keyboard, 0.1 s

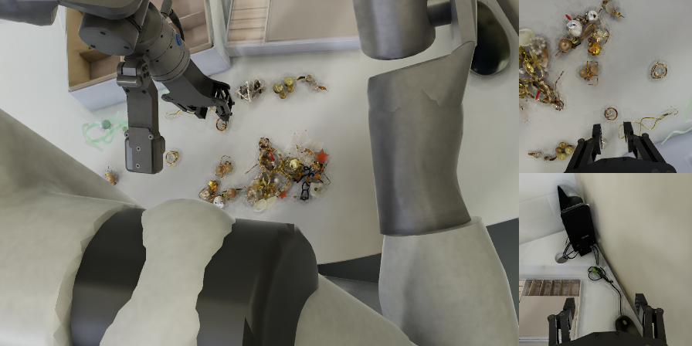R -27 578 525, 6 55 83, 100 -1 -6, 72. L -323 775 426, 0 100 2, -97 0 25, 29. Camera 813, -29 88 37, 95 31 0

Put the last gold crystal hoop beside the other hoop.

L> f5 x1
